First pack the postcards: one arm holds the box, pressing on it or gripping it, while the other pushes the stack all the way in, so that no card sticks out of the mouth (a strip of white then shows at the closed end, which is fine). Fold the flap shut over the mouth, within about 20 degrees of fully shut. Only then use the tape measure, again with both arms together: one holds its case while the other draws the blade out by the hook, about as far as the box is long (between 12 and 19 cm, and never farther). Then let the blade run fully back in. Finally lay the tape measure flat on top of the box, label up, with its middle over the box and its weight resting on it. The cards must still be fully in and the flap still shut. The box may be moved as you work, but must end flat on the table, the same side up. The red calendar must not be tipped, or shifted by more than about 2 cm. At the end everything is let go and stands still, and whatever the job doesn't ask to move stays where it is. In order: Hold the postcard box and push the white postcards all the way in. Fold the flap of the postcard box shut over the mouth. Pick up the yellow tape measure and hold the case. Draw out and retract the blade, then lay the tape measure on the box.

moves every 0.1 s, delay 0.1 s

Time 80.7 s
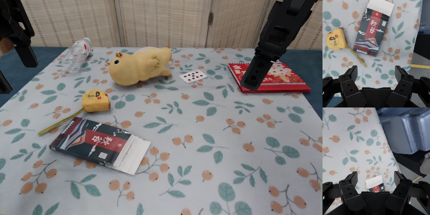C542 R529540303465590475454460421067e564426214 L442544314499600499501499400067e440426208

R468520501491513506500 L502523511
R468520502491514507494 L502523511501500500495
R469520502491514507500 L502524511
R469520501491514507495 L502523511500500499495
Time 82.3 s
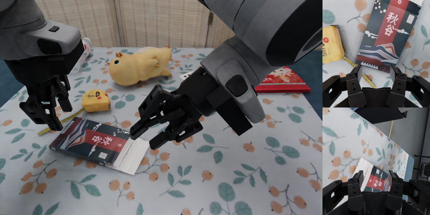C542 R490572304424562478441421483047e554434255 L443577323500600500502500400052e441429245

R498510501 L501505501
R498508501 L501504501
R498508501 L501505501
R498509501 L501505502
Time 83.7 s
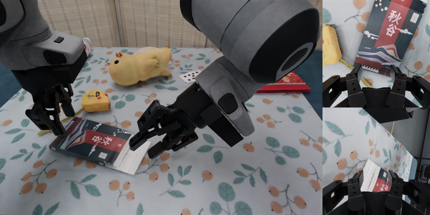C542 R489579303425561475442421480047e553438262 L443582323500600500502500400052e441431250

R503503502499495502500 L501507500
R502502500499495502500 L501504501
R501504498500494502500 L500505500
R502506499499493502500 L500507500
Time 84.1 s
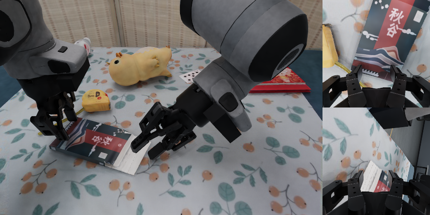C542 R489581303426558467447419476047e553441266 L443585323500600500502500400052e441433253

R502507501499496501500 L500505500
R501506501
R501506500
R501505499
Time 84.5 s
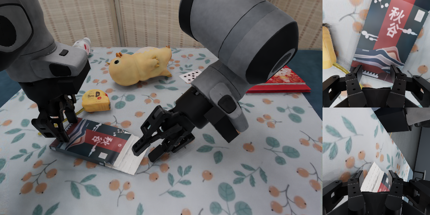C542 R490583303426557463449418475047e553444270 L443586323500600500502500400052e441433255

R501503500
R501502500
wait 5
R501497500
R502493500
R500494500
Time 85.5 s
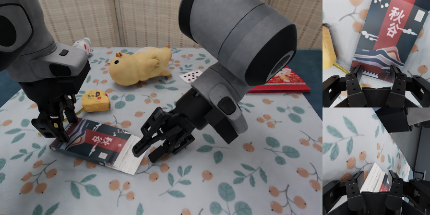C542 R490583303426557463449418474047e553444270 L443586323500600500502500400052e441433255

R498496501
R492499501
R488500503
R486499504
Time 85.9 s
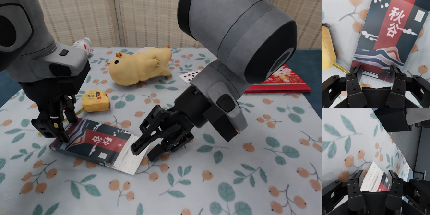C542 R488583304427557463449418474047e552444270 L443586323500600500502500400052e441433255

R487499504
R487498504
R487499505
R486499504
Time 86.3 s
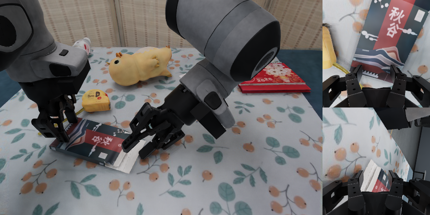C542 R484583305427557463449418474047e551445271 L443586323500600500502500400052e441433255

R487499504
R487499504
R487499504
R486499504
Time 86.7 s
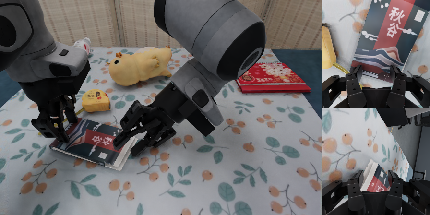C542 R479583307427557463449418474047e549446272 L443586323500600500502500400052e441433255

R486499504
R491499503
R492500502
R492499502
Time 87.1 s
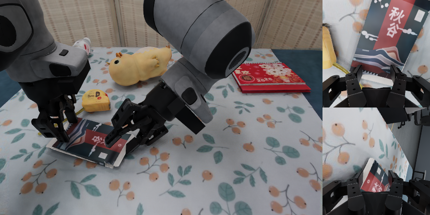C542 R475583308427557463449418474047e548447272 L443586323500600500502500400052e441433255

R490499503
R490499503
R492500503
R491499503
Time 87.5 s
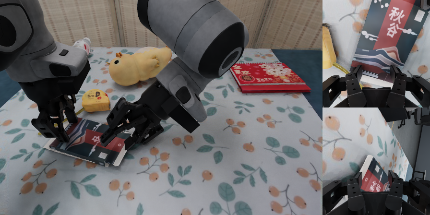C542 R472583309427557463449418474047e547448273 L443586323500600500502500400052e441433255

R492499502
R495499501
R498499500
R498499500
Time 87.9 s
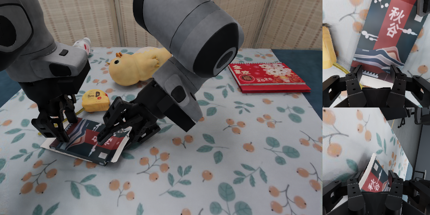C542 R471583310427557463449418474047e546448273 L443586323500600500502500400052e441433255

R498499500
R498499500
R498499500
R498499500
R498499500
R512496495
R526494491
R527494490
R512479496
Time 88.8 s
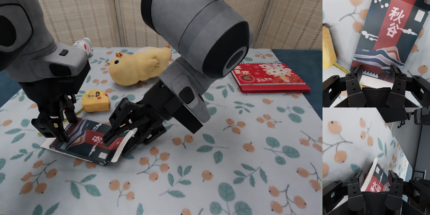C542 R476582308426557464449418475047e548446271 L443586323500600500502500400052e441433255

R494465501
R480472505
R474491507
R477509506
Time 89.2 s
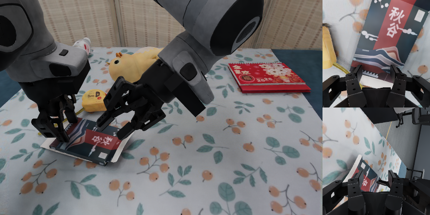C542 R472571309426557464449418474047e549442266 L443586323500600500502500400052e441433255

R490514505
R502513502
R511515498
R513514496
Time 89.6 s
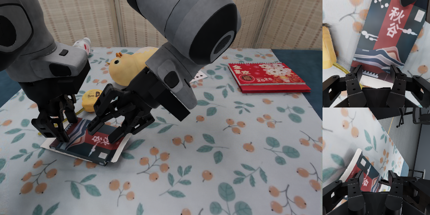C542 R468577310427557463449418475047e547446270 L443586323500600500502500400052e441433255

R515507497
R514506496
R511505496
R505506498
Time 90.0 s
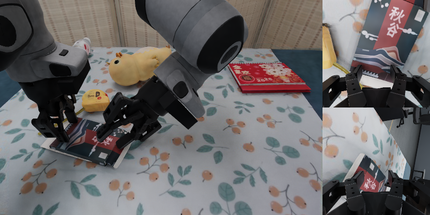C542 R472580309426557463449418475047e547447272 L443586323500600500502500400052e441433255

R500505501
R498507501
R497504501
R495501502
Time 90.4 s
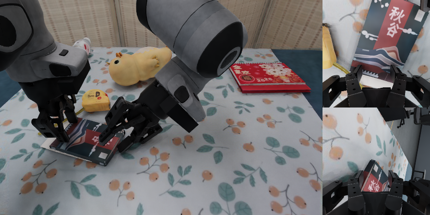C542 R472583309427557463449418475047e547448273 L443586323500600500502500400052e441433255

R494498503
R495498502
R496499501 L501502499
R498499501 L502502499
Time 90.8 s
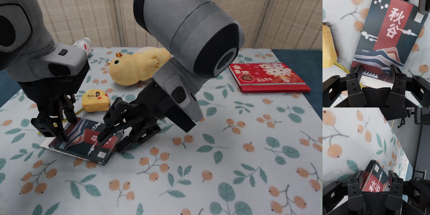C542 R471583310427557463449418475047e546448273 L443586323500600500502500400052e441433254

R498499501 L502502499
R498498501 L502502499
R498498501 L502502499
R498498501 L502502499
R498498501 L502502499
R509485497 L502483500
R521471494 L502464501
R531464495504499500500 L505461513500498500507
R534470497508499500500 L507475524499496500507
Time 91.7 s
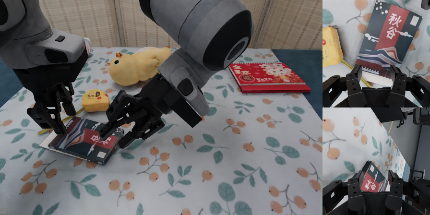C542 R475576309426557464449418474047e549444269 L443578325500600501503501400054e441431250

R519486498506499500500 L507497520
R515492500506499500495 L507504523499497500513
R515491505509498500495 L506503526500495500513
R521486506511498500500 L509505536500495500509
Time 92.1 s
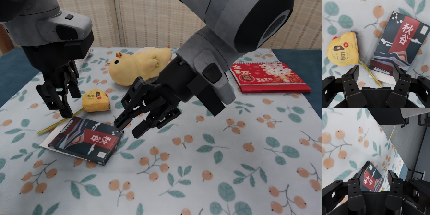C542 R483570310427561469450421464044e553438261 L446575334501600500508500400067e442431251

R516489501507498501500 L507505525499497500500
R514493501507498500500 L506503523500497501512
R516493504509498500500 L506502526500495501512
R521487507511499500500 L509505536500495501509
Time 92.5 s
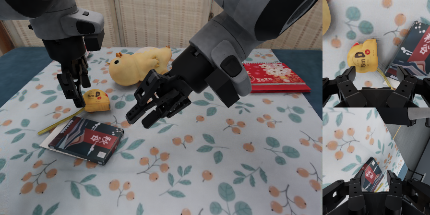C542 R488566312427564475451426453042e555434255 L449577345501600500514500401080e443436259

R516488502507499501500 L506506525499497500500
R518489504510498501494 L500501510
R524486507515497501494 L498497499
R532479510518498501493 L499497498
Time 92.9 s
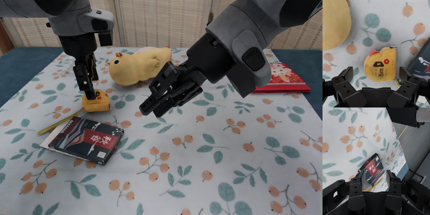C542 R495561315427566483454434441038e557431248 L452579354500600500518500402084e444440266

R531478507517498502500 L499498498
R528482508516497502495 L499498499
R529482509517497501500 L499498500
R530480509517497501495
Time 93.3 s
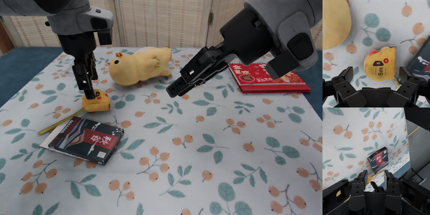C542 R507553320426568497457450424031e561427237 L451578353500600500518500402084e444439265

R529480508517498501500
R529481508517497502495
R529481508517497502500
R527482507516497502495
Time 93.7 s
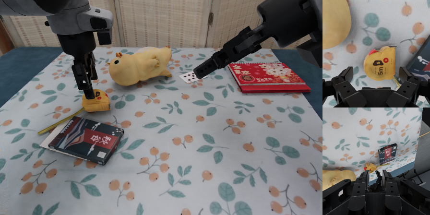C542 R519545324425566511461471413025e564426229 L451578353500600500518500402084e444439265

R522485505513498501500
R517489504510498501500
R509493501506499501500
R508494501505499501500
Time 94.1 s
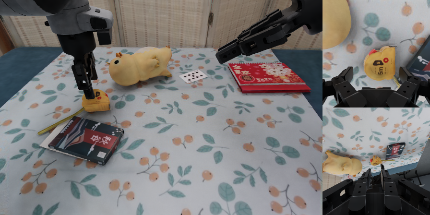C542 R527539327424562520464486408021e565425223 L451578353500600500518500402084e444439265

R508494500505499501500
R510493501505499501500
R508494500504499501500
R506496500504499500500
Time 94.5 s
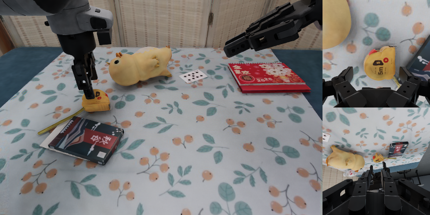C542 R530537329423560524465492407021e566425222 L451578353500600500518500402084e444439265

R506495500504499500500
R507495500504500501500
R507495500504500501500
R505497499
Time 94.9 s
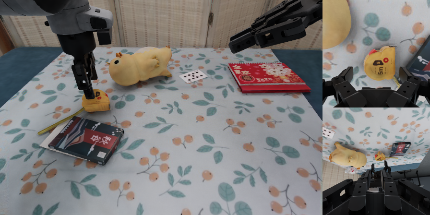C542 R533535330423558526466497406021e566425221 L451578353500600500518500402084e444439265

R502498498
R500500497
R500500497
R500499498
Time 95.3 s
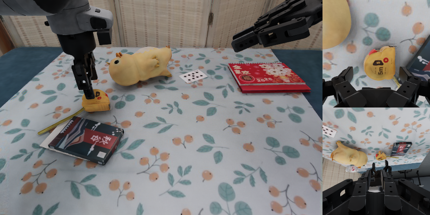C542 R533535329423558527466498406021e567425221 L451578353500600500518500402084e444439265

hold
hold
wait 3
L500509496500498500500
L501515494500495500500
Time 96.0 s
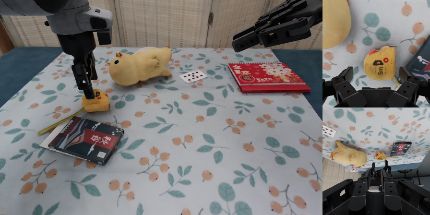C542 R533535329423558527466499406021e567425220 L451578353500600500518500402084e444439265

L501516495501496500500
L501513500
L500510502
L500511502
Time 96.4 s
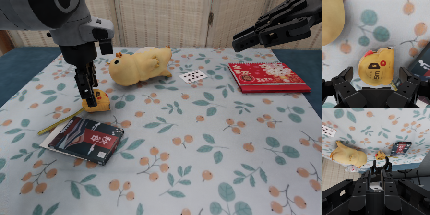C542 R533535329423558527466499406021e567425220 L451583351501600500522500402084e444441267

L501510503
L501508502
L501508502
L501509502
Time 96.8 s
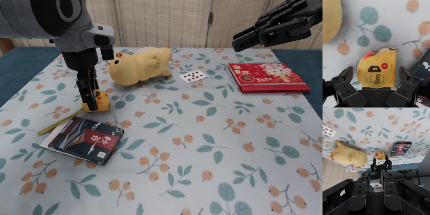C542 R533535329423558527466499406021e567425220 L451587351501600500522500402084e444442270

L501507502
L501504502
L501501502
L501501501
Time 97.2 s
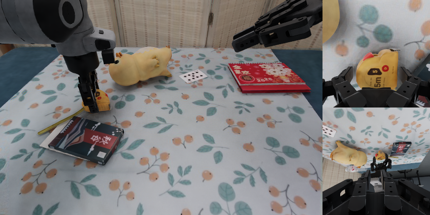C542 R533535329423558527466499406021e567425220 L451589352501600500522500402084e445444271

hold
hold
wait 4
L500500501500500500460
L500500501500500500460
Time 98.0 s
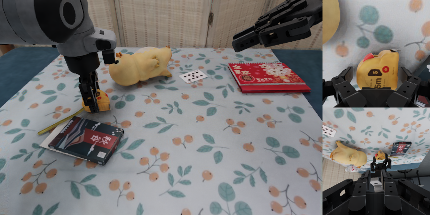C542 R533535329423558527466499406021e567425220 L451589352501600500522500402082e445444271

L499500500499500500460
L499500500499500500460
L500500500500500500460
L500500500500500500460
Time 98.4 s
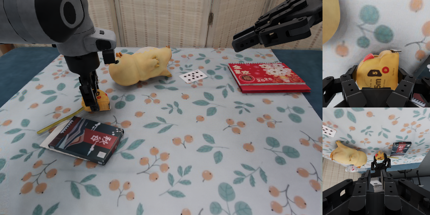C542 R533535329423558527466499406021e567425220 L451589352500600500522500403066e445444271

L500500500500500500460
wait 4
L501485499
L503470498
L504463498
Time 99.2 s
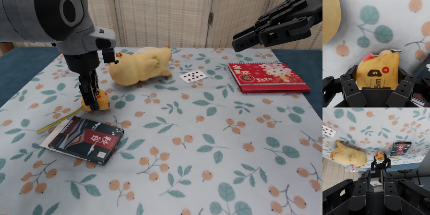C542 R533535329423558527466499406021e567425220 L451586352500600500522500403066e445443270

L510472493497493497490
L515485491495487495490
L521489490493485493490
L523487490494484493490
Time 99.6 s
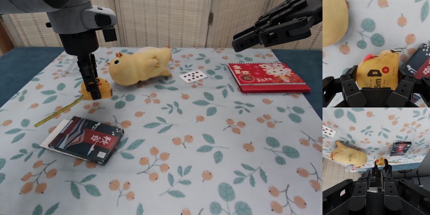C542 R533535329423558527466499406021e567425220 L456577349505600495534493406066e445438263

L523490489493484493490
L523493489494484493490
L524493489493484492490
L524492489494484492490
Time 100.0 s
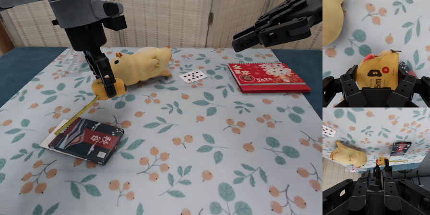C542 R533535329423558527466499406021e567425220 L466573344517598488554480418066e445437261

L523491488493484493490
L523491488494484493490
L523492488494484493490
L523492489494484493490
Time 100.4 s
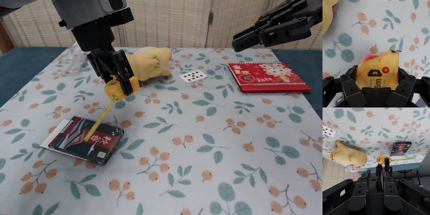C542 R533535329423558527466499406021e567425220 L476571340531594484569466436066e445436259

L523492488493484493490
L523492489493484493490
R489509504 L519493490495486494490
R477518508 L516494491496488495490
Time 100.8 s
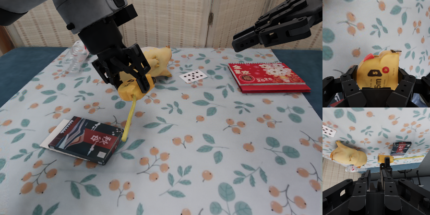C542 R533535329423558527466498406021e566425221 L485568335543588483578454458066e446435257

R469525511 L515494493496489495490
R471523512 L515494492496489495490
R474519512 L515494493496489495490
R475519511 L514494493497490496490
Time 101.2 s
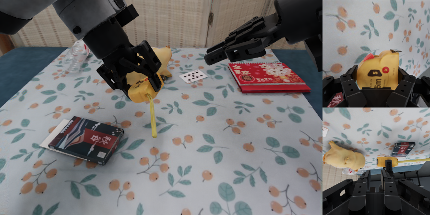C542 R522543333423558526466498406021e565426231 L492566332552584485580446474066e446434255

R482514507 L509496496498494497490
R487510507 L503498498
R489508506
R486511505
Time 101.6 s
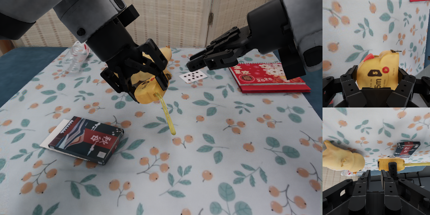C542 R515548335423558527466498406021e562428238 L495565330556582487580442482066e446433254

R488511504
R493506505
R494505504
R493506503
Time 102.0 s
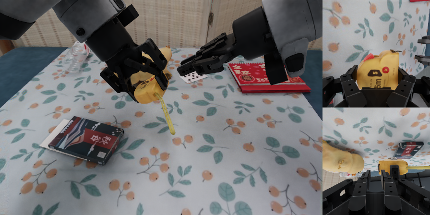C542 R511552337423558527466498406021e561429243 L495565330556582487580442481066e446433254

R493505502
R494505503
R495505503
R497504502
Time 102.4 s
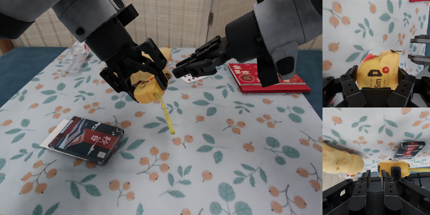C542 R508554338423558527466498406021e560429245 L494565330556582487579442481066e446433253

R499502501
hold
hold
hold
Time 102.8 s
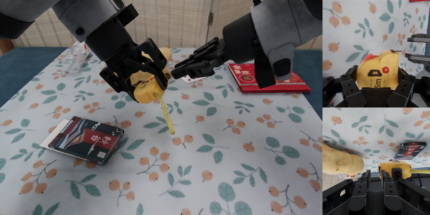C542 R508554338423558527466498406021e560430246 L494565330556582487579442481066e446433253

hold
hold
hold
R497501499
R494502499
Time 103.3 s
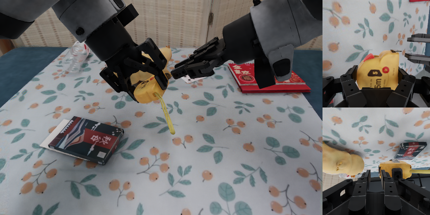C542 R508554338423558527466499406021e560430246 L495565330556582487579442481066e446433253

R494502499
R495503501
R495503503
R495504503
